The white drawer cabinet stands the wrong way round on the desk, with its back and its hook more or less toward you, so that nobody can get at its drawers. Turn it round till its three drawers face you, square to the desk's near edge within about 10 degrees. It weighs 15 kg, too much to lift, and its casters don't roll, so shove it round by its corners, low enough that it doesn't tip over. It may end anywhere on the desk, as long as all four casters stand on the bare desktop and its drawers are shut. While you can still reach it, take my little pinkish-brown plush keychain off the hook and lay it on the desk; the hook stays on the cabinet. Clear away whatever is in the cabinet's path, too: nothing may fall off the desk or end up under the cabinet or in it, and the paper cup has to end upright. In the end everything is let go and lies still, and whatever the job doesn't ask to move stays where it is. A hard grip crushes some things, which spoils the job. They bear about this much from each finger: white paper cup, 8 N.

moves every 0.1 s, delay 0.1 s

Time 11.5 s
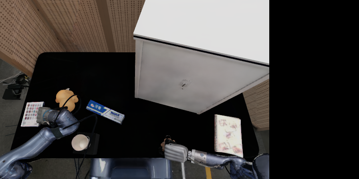C569 R549712251500599517400500500060e599611229 L399695295527584546405531498095e406627232

R499501499500500500532
R499501499500500500524
R499501500500500501506
hold
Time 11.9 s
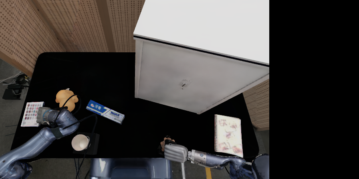C569 R549712251500599517400500500079e599611229 L399695295527584546405531498095e406627232

hold
hold
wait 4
R500490500500500500513 L503507504
R500480500500500500513 L505514508
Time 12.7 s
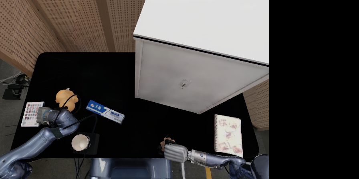C569 R549711250499599517400499500084e600609229 L399696295527585546405531498095e407628232

R501469502500500499508 L508520512
R501467502 L508520512
R501477503 L507513508
R501482503 L505511507
